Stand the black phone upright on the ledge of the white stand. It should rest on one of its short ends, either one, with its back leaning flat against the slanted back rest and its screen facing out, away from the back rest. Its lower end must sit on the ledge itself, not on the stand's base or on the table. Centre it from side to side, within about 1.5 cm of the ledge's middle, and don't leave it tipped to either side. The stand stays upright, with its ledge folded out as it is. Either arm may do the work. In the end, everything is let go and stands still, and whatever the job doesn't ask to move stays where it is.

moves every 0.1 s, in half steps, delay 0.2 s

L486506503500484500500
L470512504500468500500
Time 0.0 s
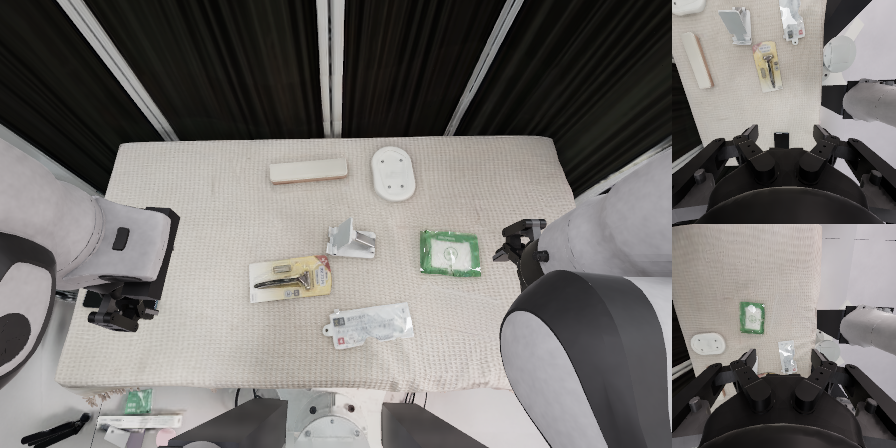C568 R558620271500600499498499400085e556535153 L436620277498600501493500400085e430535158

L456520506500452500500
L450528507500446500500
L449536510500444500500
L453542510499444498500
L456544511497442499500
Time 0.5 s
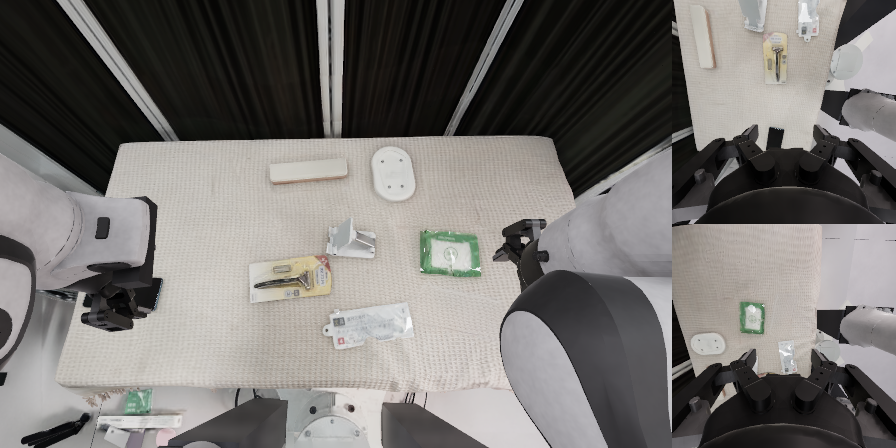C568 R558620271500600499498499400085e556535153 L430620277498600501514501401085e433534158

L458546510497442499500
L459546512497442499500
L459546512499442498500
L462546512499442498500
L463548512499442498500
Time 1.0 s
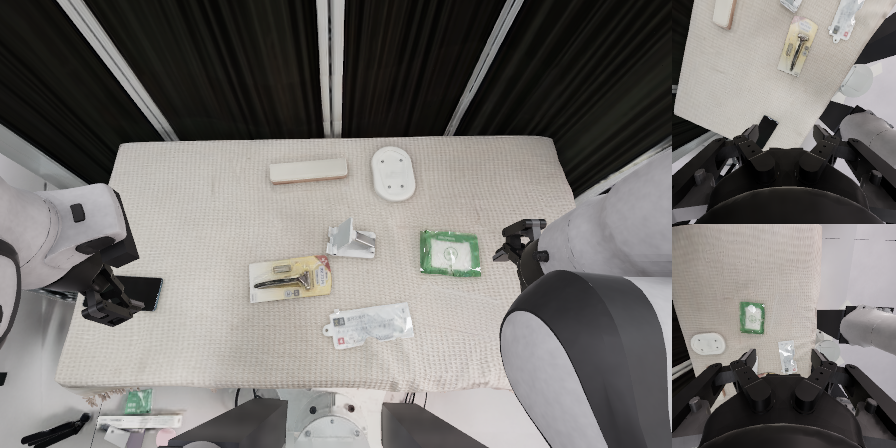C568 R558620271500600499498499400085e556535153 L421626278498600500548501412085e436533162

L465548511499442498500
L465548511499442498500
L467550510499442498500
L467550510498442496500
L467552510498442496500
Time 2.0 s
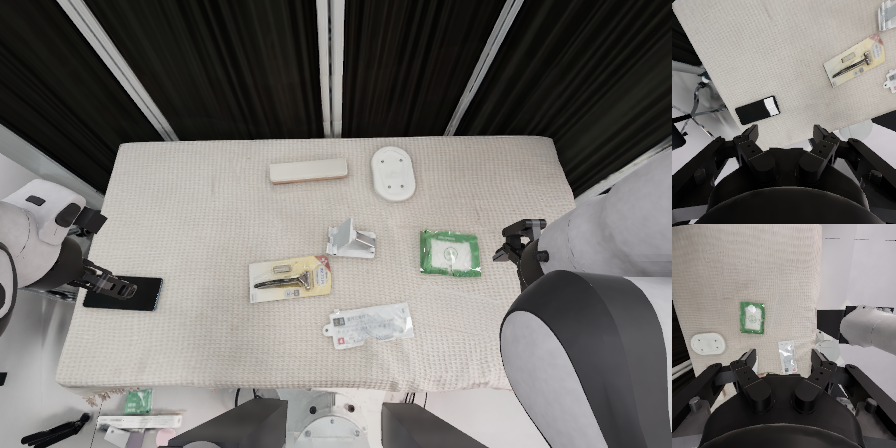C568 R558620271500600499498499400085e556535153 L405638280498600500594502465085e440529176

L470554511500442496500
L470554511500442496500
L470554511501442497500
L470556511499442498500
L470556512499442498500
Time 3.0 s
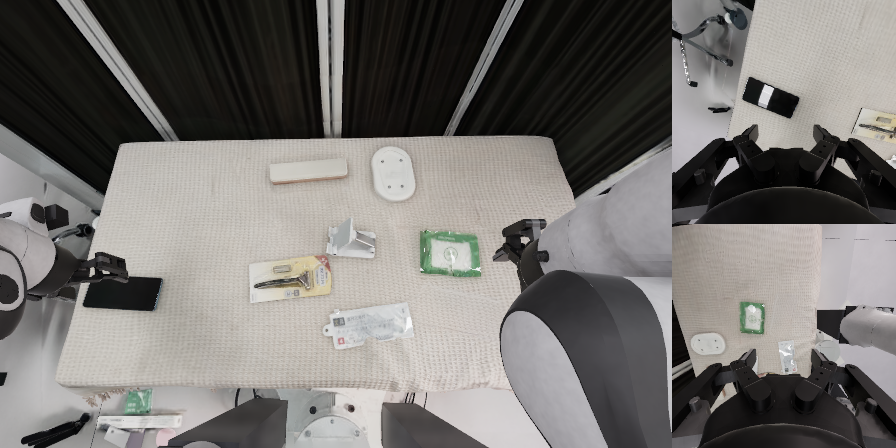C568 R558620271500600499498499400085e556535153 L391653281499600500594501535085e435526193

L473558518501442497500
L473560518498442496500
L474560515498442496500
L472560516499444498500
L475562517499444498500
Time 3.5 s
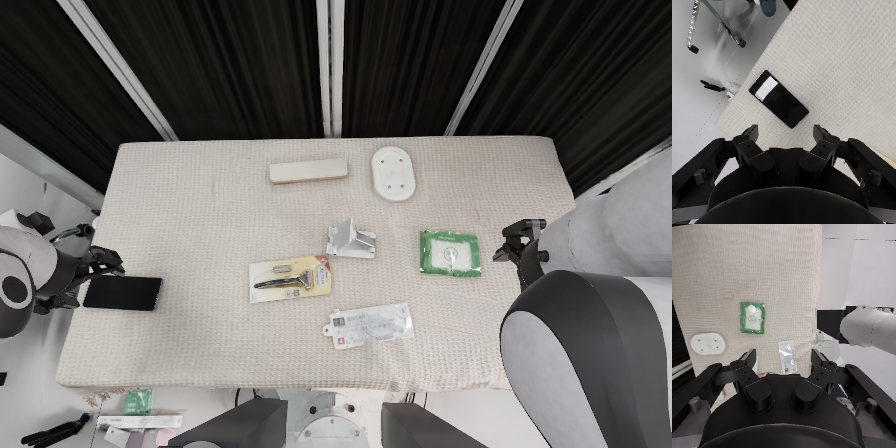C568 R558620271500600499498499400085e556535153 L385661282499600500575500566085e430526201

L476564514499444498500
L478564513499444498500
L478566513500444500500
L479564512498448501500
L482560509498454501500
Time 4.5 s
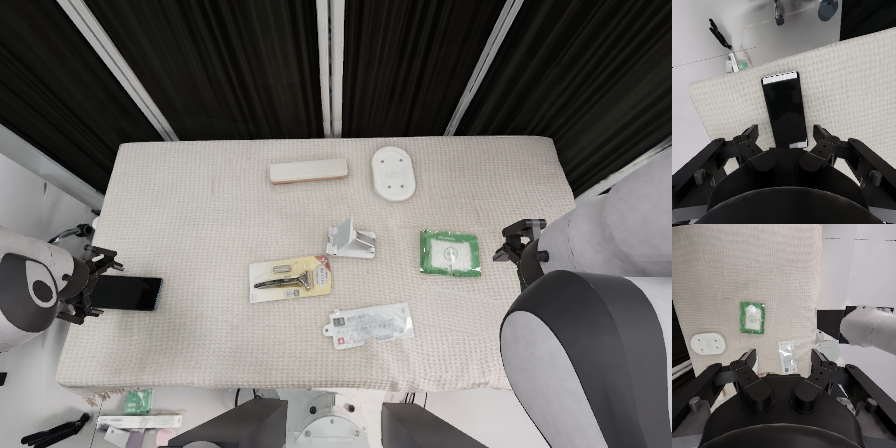C568 R558620271500600499498499400085e556535153 L380678284501600500523499597085e418530217

L491534504498480501500
L492536506499480503500
L494532505499482503500
L496526506498488501500
L498520505498494501500
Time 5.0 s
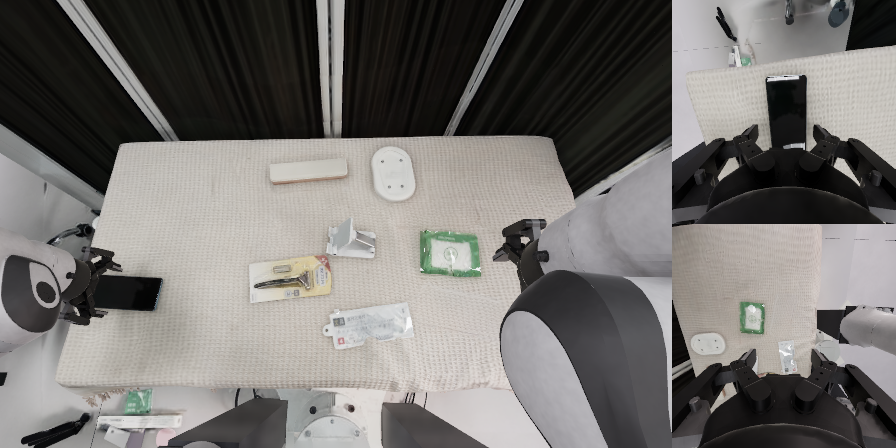C568 R558620271500600499498499400085e556535153 L378681284501600500511499599085e416531219

L497516508
L497514508
L498514505
L498514505
L499512503
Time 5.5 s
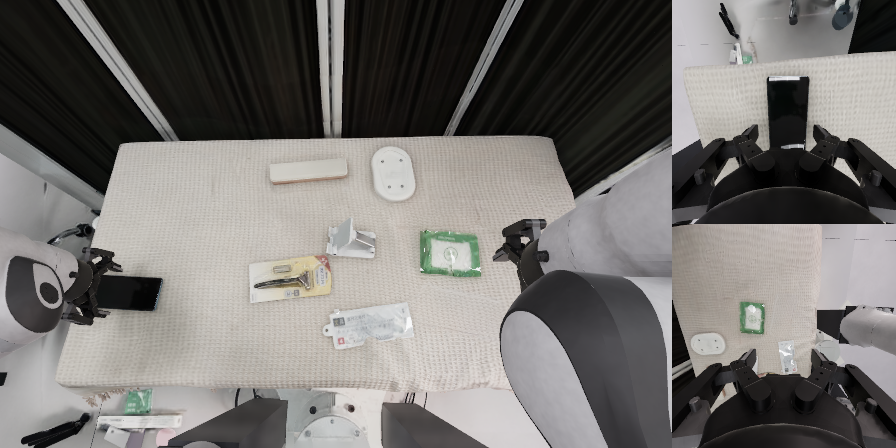C568 R558620271500600499498499400085e556535153 L378682284500600500507500600085e415532221

L499508503
hold
hold
L499494498
L499494498
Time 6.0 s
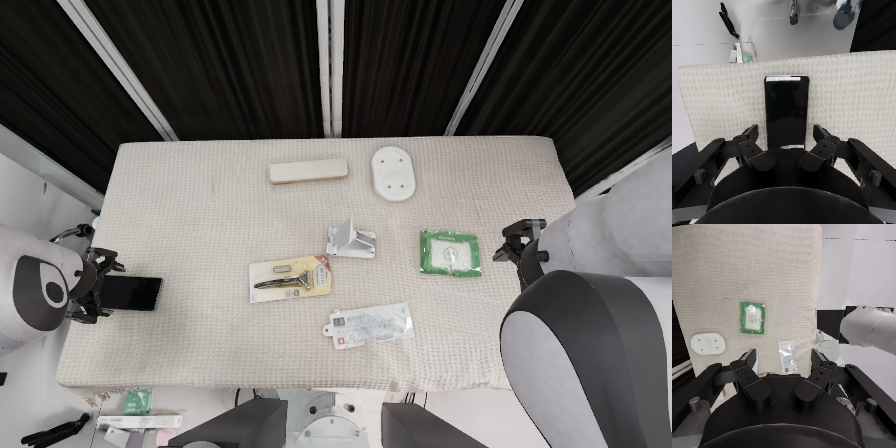C568 R558620271500600499498499400085e556535153 L378684285500600500507500600085e414533223

L501494497
L501496497
L501496497
L501496497
L501496497
L501496497
L506506499
L512516501
L513520500
L512528501
L508534498
L505538497
L503536496
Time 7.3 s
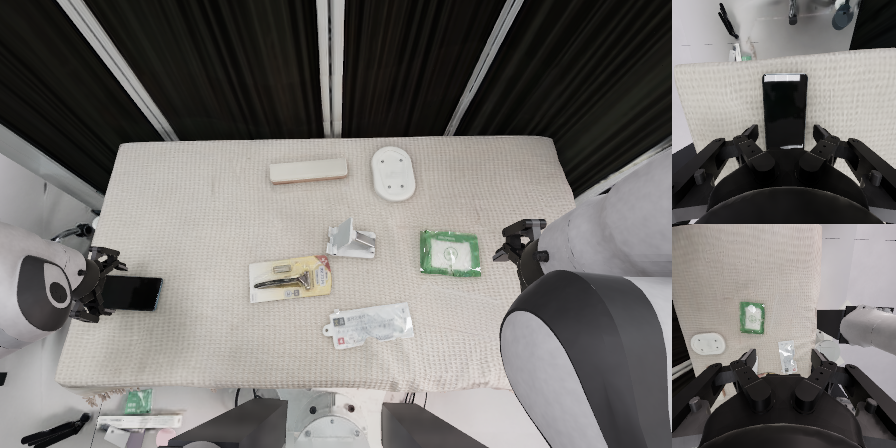C568 R558620271500600499498499400085e556535153 L379685285500600500508500600085e414533223

L503536496
L502534499
L503530501
L503524501
L501518502
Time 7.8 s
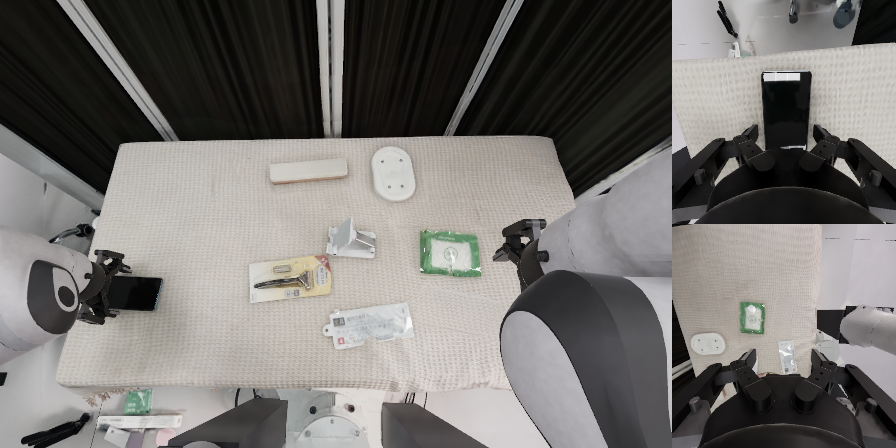C568 R558620271500600499498499400085e556535153 L379689285500600500508500600085e412535226

L501516502
L499514503
L499514503
L501514502
L500510504
L500506504
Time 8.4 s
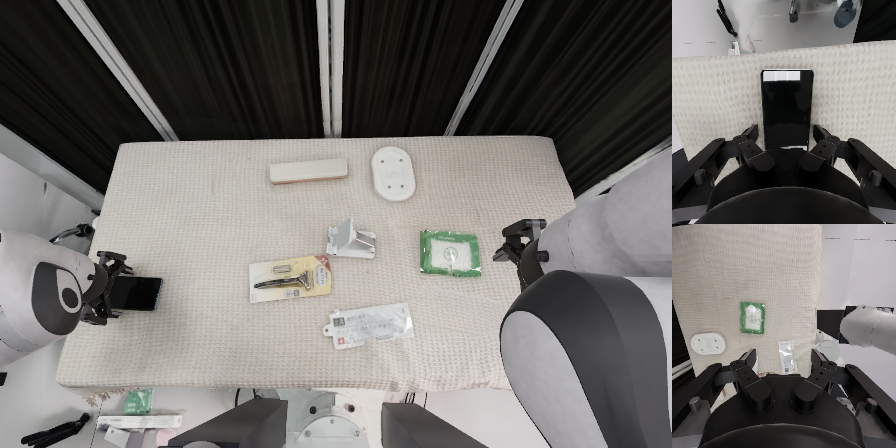C568 R558620271500600499498499400085e556535153 L380690285500600500507500600085e411536227

L498502505
L497498504
hold
hold
hold
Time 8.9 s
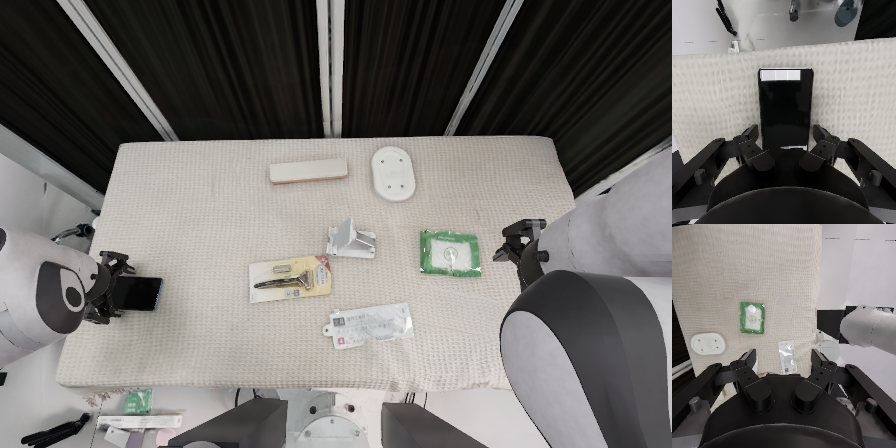C568 R558620271500600499498499400085e556535153 L379692285500600500507500600085e410537229

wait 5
L501498497500500500460
L501498497500500500460
L501498497500500500460
L503500496500500500460
L503500496500500500460
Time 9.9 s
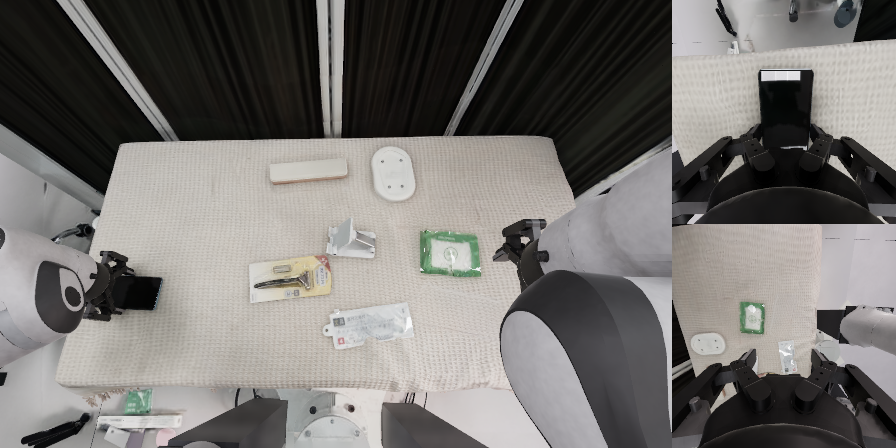C568 R558620271500600499498499400085e556535153 L379691286500600500507500600073e411537229

L503500496500500500460
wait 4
L509470500499500498490
L514442502500500496490
L545408509499500485490
L572378518500500473490
L601370528501502466490
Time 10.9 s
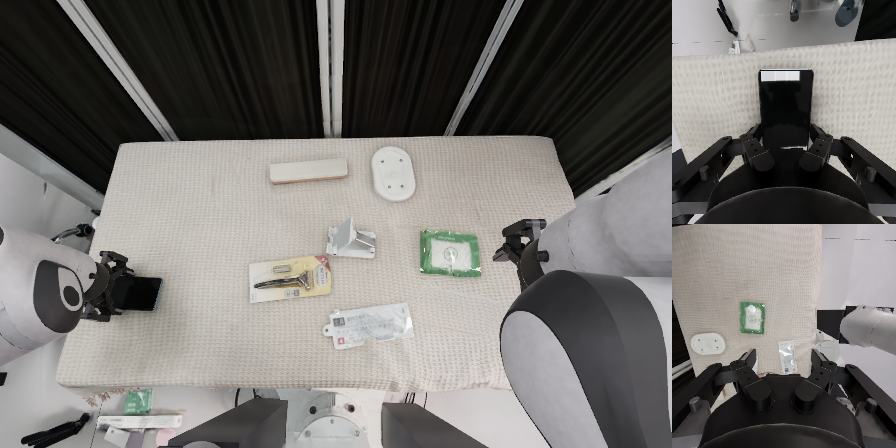C568 R558620271500600499498499400085e556535153 L380690285501600499507501600073e412535227

L615374534501504462490
L611398534502504463490
L605420535503504465490
L598438536504504467490
L573460531504504476490
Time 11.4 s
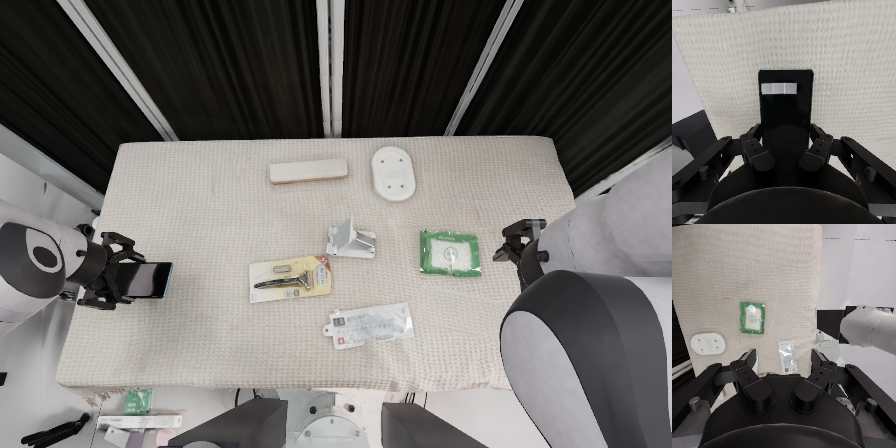C568 R558620271500600499498499400085e556535153 L398670288519598496507502600073e423529214

L574462532504504476490
L582460535505502473490
L595452538503502470490
L576458536505502475490
L580456536505504475490
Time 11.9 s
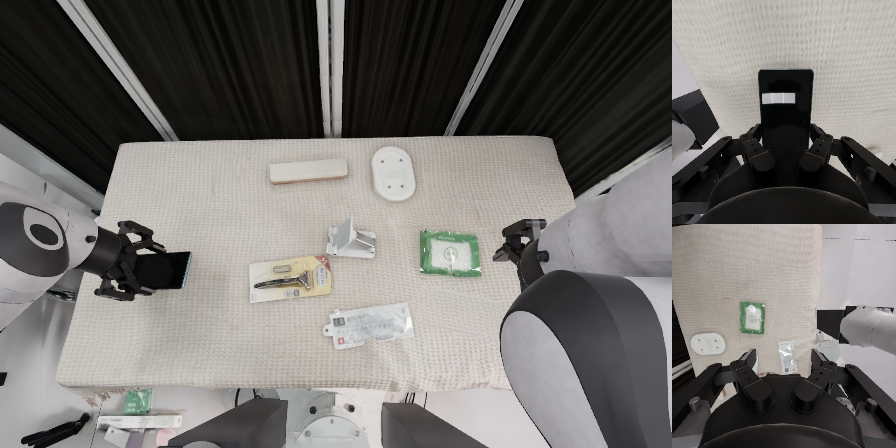C568 R558620271500600499498499400085e556535153 L411665291532595495507503600073e426528212

L586456538505504473490
L599452538505504469490
L580458536505502475490
L583460537507502474490
L589460536506502472490
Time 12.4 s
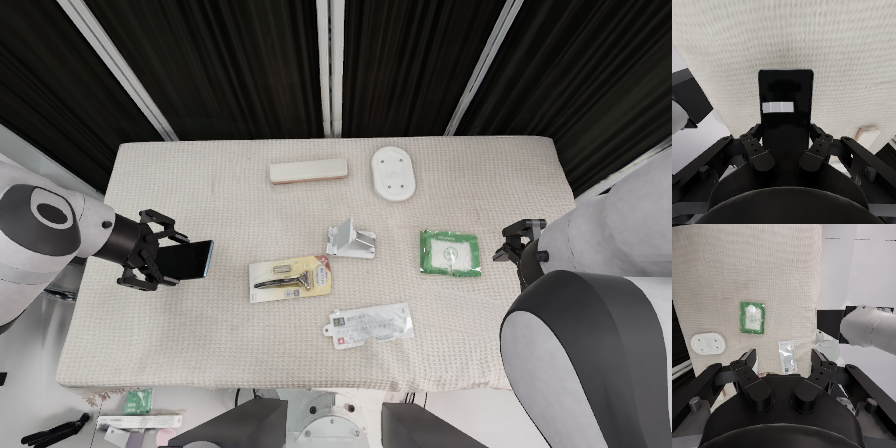C568 R558620271500600499498499400085e556535153 L424660295544590493508504600073e428528212

L602458539505502469490
L582464535505504473490
L586464538505504473490
L590466542505502470490
L603466545504502467490
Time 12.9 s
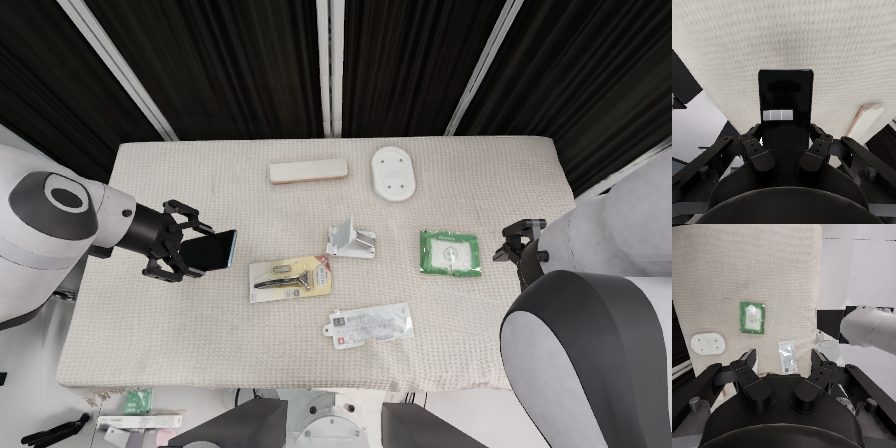C568 R558620271500600499498499400085e556535153 L438656297554584493508503600073e429528212

L585474540504502471490
L588476541504504471490
L594476545505502469490
L606474548505502464490
L586478542505502470490
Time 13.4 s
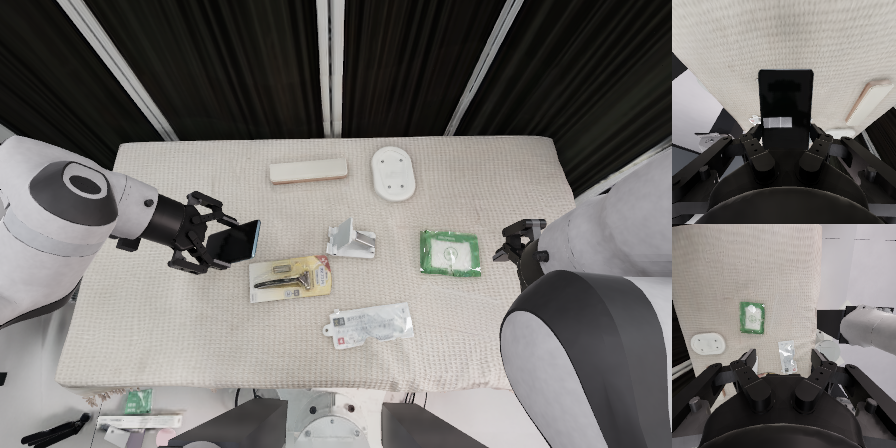C568 R558620271500600499498499400085e556535153 L451653300563577492509503600073e430528214

L588478543505504470490
L593478543505502469490
L605474546505502464490
L588478541505502469490
L590480542505502469490
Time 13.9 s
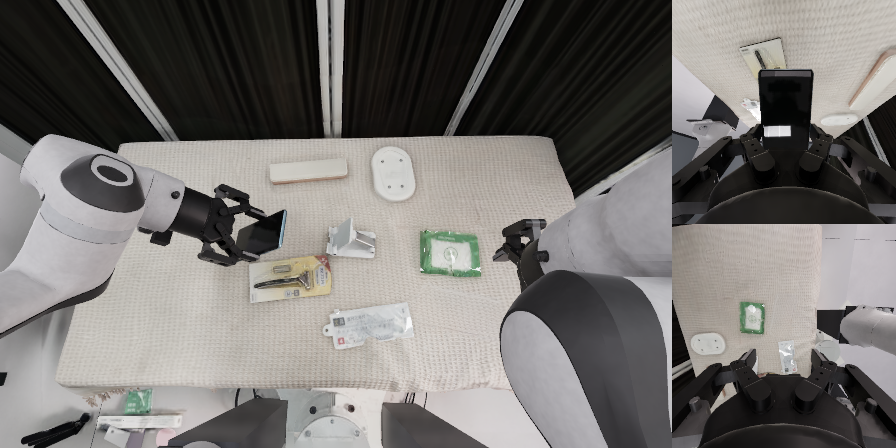C568 R558620271500600499498499400085e556535153 L465651303572569491509503600073e430530219

L596480544504502467490
L608480547505502464490
L588480543505502469490
L592486541505502469490
L589486540505500469490
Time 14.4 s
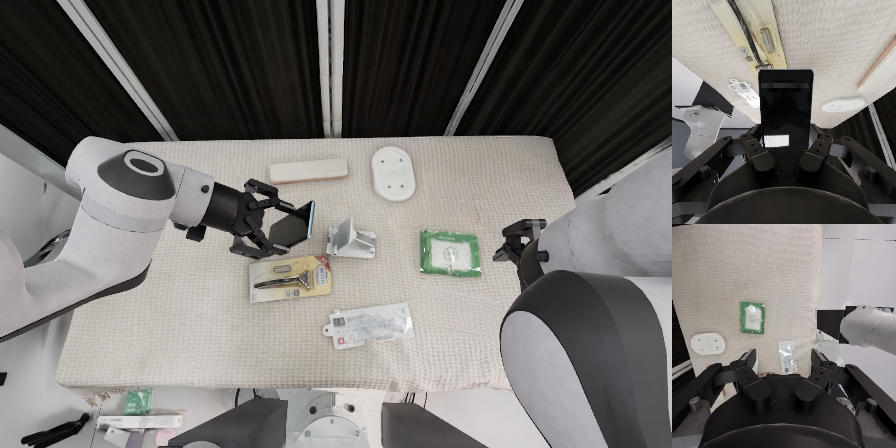C568 R558620271500600499498499400085e556535153 L480650306580559490510504599073e429532225

L589486540506500468490
L586486538506500468490
L567484536506500472490
L557486534506498477490
L548486534505498479490
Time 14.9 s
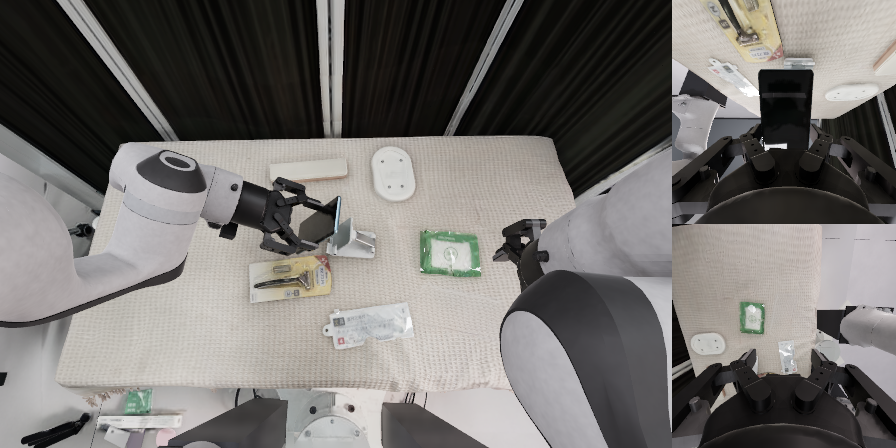C568 R558620271500600499498499400085e556535153 L493651308586550488512504599073e429535232

L546486530506498481490
L545486531507498483490
L544486530507498483490
L542486530508496485490
L542488530508496485490
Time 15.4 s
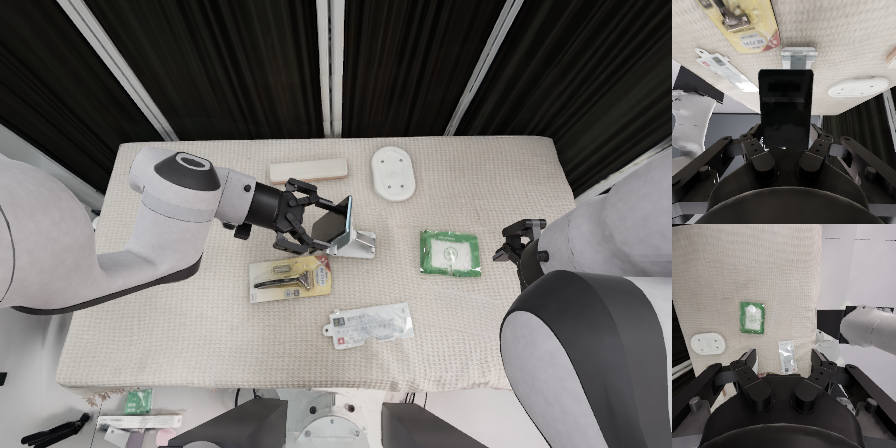C568 R558620271500600499498499400085e556535153 L498653309588546487513504599073e429537236

L540490531508496485490
L536488531509496487490
L529488532509496487490
L526486534510496488490
L523484533510494488490
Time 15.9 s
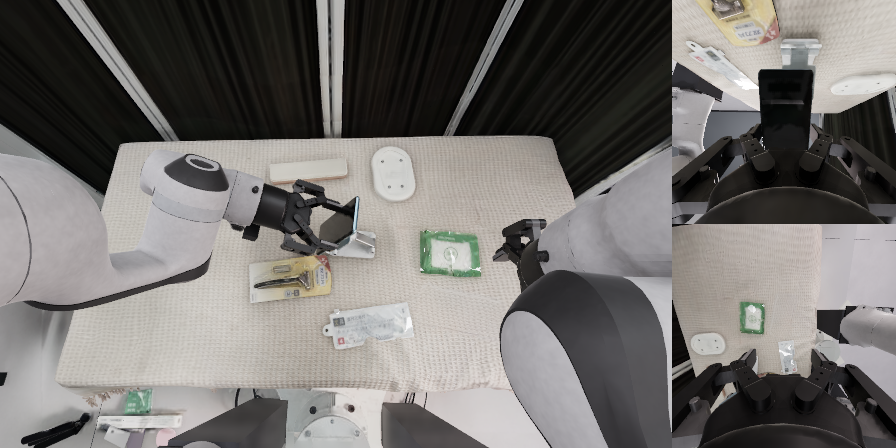C568 R558620271500600499498499400085e556535153 L501653308589544486513505599073e429538237

L521484534508494489490
L522484531508494489490
L518488527507496492490
L512494519505498493490
L505498511
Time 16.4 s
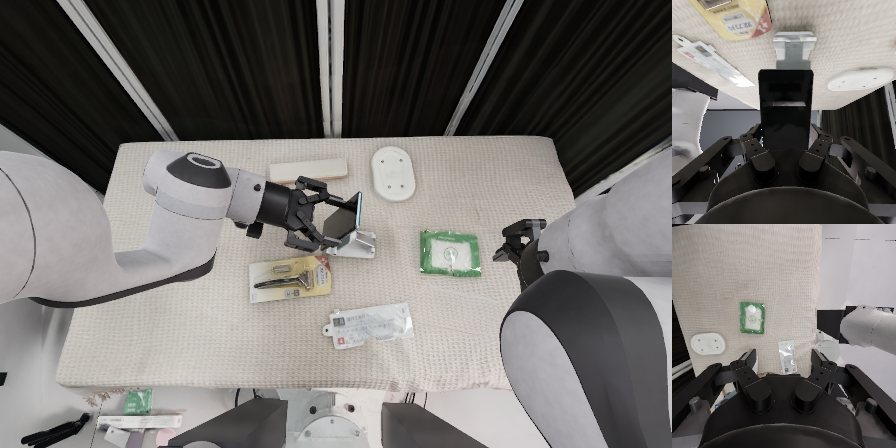C568 R558620271500600499498499400085e556535153 L503652311590541489512502599073e429539238

L499500503
L496500500
L495498498
L496496497
L498496496
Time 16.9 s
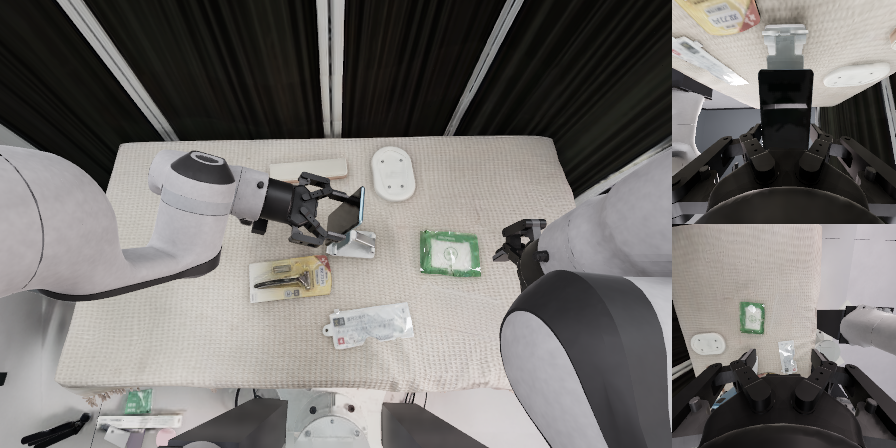C568 R558620271500600499498499400085e556535153 L504652313591539490511500599073e429540240

L500496496
L500496496
L500496496
L498496496
L498496496
L504516496
L512534496
L516552496498498501490
L521564498
L521562501
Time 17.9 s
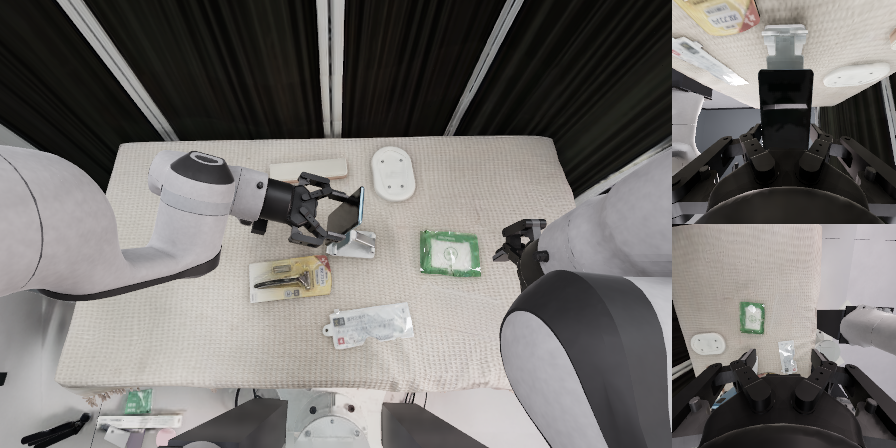C568 R558620271500600499498499400085e556535153 L505653313592539490511500599073e429540241

L517556503
L513548507
L511534513
L507530514
L506530513
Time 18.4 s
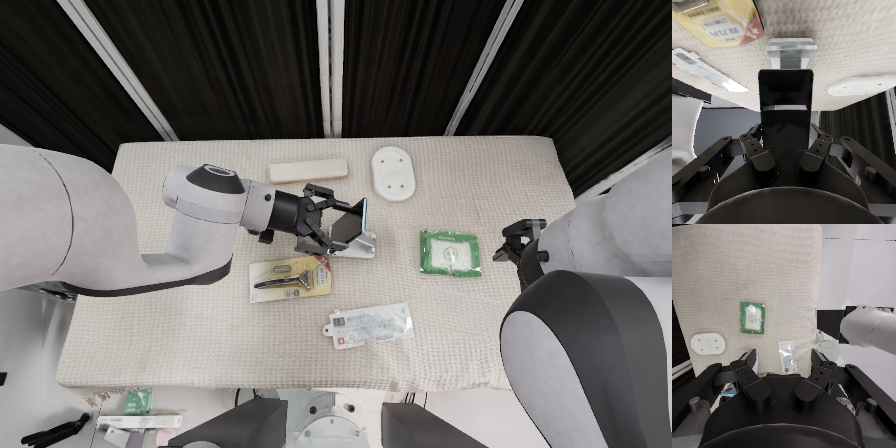C568 R558620271500600499498499400085e556535153 L506661311592539490511501599073e428544245

L505526511
L503530510
L503532510
L501532511
L499534512
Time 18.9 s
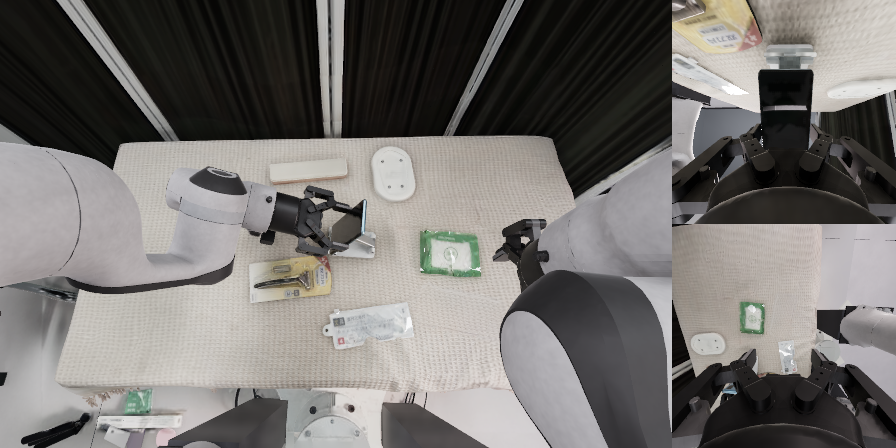C568 R558620271500600499498499400085e556535153 L506663311592538490511501599073e428545247

L499530512
L499524512
L499520512
L501518511
L501516511
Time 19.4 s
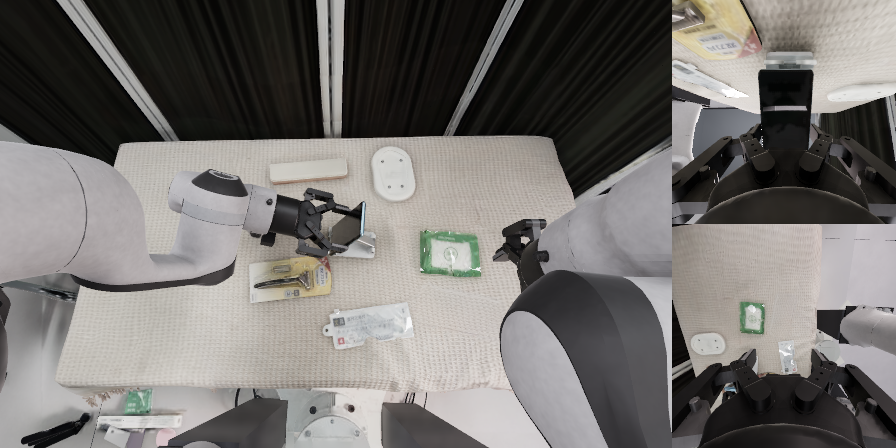C568 R558620271500600499498499400085e556535153 L506665312592538490510501599073e427547249

L500518509
L502516508
L503512505
L504508503
hold
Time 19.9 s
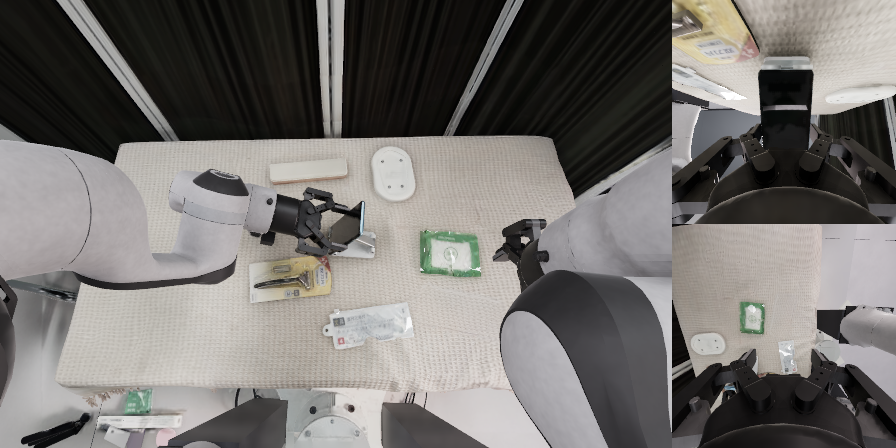C568 R558620271500600499498499400085e556535153 L506667313591539491510501599073e427547250

hold
hold
hold
L497502499501500502514
L497502499501500502512
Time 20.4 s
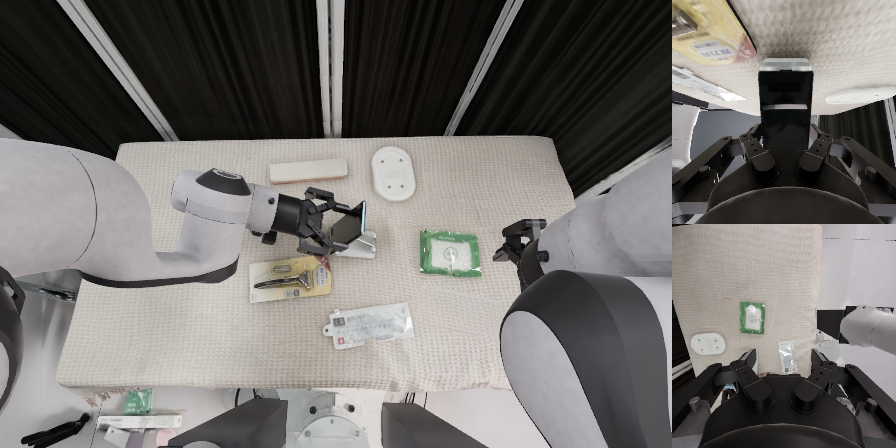C568 R558620271500600499498499400085e556535153 L506667313591539490510500599073e428548250

L497502499501500502512
L499500498500500500507
hold
hold
hold
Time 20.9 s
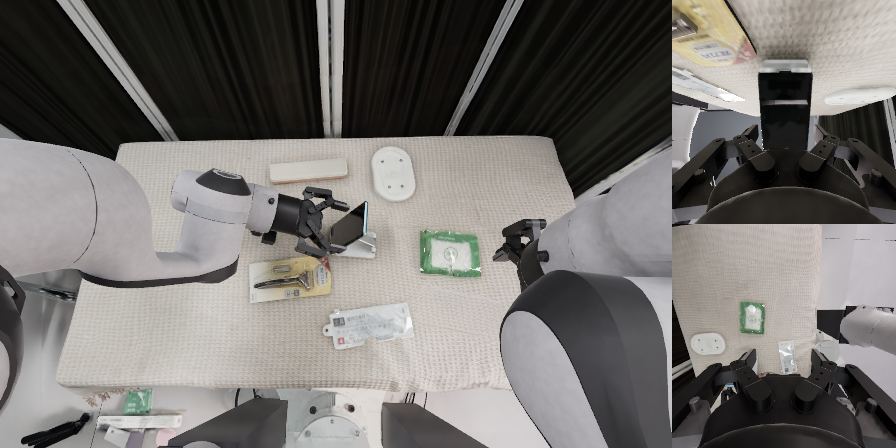C568 R558620271500600499498499400085e556535153 L506668313591540491510500600085e428548250

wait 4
L487492500
L473486500
L445468503
L424448504
L399414503
L386390499
L412410490498504505500
L444438481496504506500
